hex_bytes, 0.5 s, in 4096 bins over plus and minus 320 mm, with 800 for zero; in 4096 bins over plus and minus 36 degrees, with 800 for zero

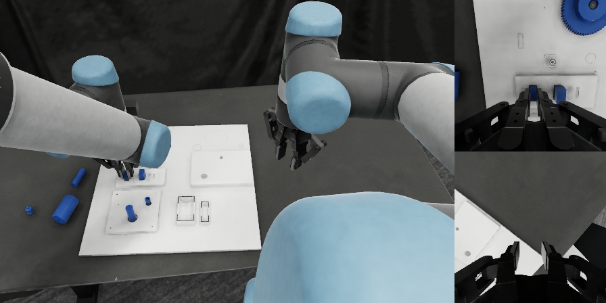R 123 549 493, 0 100 0, 67 0 -74, 30. L -241 688 568, 0 100 0, 100 0 4, 9. Camera 726, 0 74 68, 100 0 0

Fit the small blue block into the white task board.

800800800800800800A4980080480380B7F7802B8D
